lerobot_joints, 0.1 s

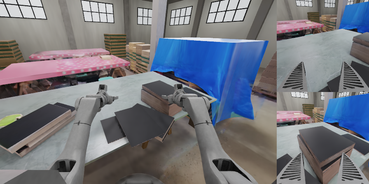R joints -67 -1 0 -103 -1 -55 0, 520 -244 227, 90 -3 -43, -2 -100 3, 119. L joints 67 0 0 -102 0 55 0, 520 235 217, 90 1 -44, 0 -100 -1, 119. Base. Camera -236 25 665, 88 -2 -47, -1 -100 1
{"right_j1.pos": -67.4, "right_j2.pos": -0.7, "right_j3.pos": 0.0, "right_j4.pos": -103.0, "right_j5.pos": -1.0, "right_j6.pos": -55.3, "right_j7.pos": -0.4, "right_grip.pos": 99, "left_j1.pos": 67.1, "left_j2.pos": 0.4, "left_j3.pos": 0.0, "left_j4.pos": -101.7, "left_j5.pos": 0.4, "left_j6.pos": 55.1, "left_j7.pos": -0.1, "left_grip.pos": 99, "forward.pos": 0.0, "left.pos": 0.0, "turn_left.pos": 0.0}

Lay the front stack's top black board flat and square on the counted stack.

{"right_j1.pos": -67.4, "right_j2.pos": -0.7, "right_j3.pos": 0.0, "right_j4.pos": -103.0, "right_j5.pos": -1.0, "right_j6.pos": -55.3, "right_j7.pos": -0.4, "right_grip.pos": 99, "left_j1.pos": 67.1, "left_j2.pos": 0.4, "left_j3.pos": 0.0, "left_j4.pos": -101.7, "left_j5.pos": 0.4, "left_j6.pos": 55.1, "left_j7.pos": -0.1, "left_grip.pos": 99, "forward.pos": 10.0, "left.pos": -2.5, "turn_left.pos": -1.0}
